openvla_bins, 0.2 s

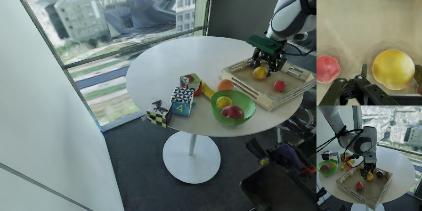R 508 -164 742, 9 70 71, -35 -64 68, 73. Camera 496, -9 -70 -71

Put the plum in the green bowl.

127 119 119 127 126 127 212
